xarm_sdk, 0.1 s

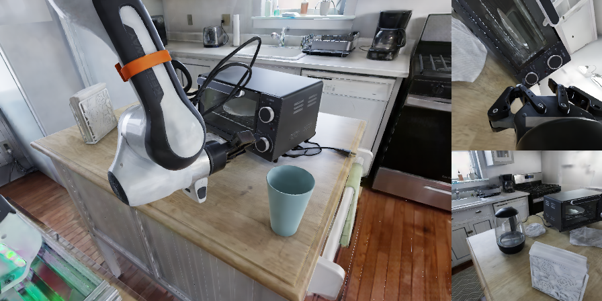R 482 -330 94, 95 -27 -17, -5 -63 77, 62. Camera -9 -562 415, 72 45 -53, 51 -86 -4
arm.set_servo_cartesian([481.9, -330.0, 93.7, 102.1, -37.6, 66.4])
arm.set_gripper_position(606)

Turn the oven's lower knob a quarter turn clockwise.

arm.set_servo_cartesian([491.5, -332.5, 78.4, 102.3, -42.1, 63.9])
arm.set_gripper_position(600)
